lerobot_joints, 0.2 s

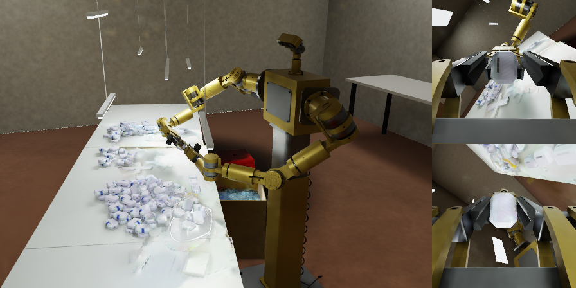R joints -56 38 45 -59 153 77 32, 471 -191 162, -3 100 -7, -76 -7 -64, 42. L joints 39 99 -59 -43 -110 45 131, 453 -181 181, 3 -100 7, -76 -7 -65, 57. Camera 939 1613 851, -32 -88 -34, -94 34 0
{"right_j1.pos": -56.2, "right_j2.pos": 38.2, "right_j3.pos": 45.1, "right_j4.pos": -59.1, "right_j5.pos": 153.4, "right_j6.pos": 76.9, "right_j7.pos": 31.6, "right_grip.pos": 46, "left_j1.pos": 39.5, "left_j2.pos": 99.0, "left_j3.pos": -58.6, "left_j4.pos": -43.1, "left_j5.pos": -110.5, "left_j6.pos": 45.0, "left_j7.pos": 131.2, "left_grip.pos": 62}

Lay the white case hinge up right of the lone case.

{"right_j1.pos": -56.2, "right_j2.pos": 38.2, "right_j3.pos": 45.1, "right_j4.pos": -59.1, "right_j5.pos": 153.4, "right_j6.pos": 76.9, "right_j7.pos": 31.6, "right_grip.pos": 0, "left_j1.pos": 38.7, "left_j2.pos": 99.0, "left_j3.pos": -57.2, "left_j4.pos": -41.7, "left_j5.pos": -113.5, "left_j6.pos": 44.8, "left_j7.pos": 132.9, "left_grip.pos": 58}
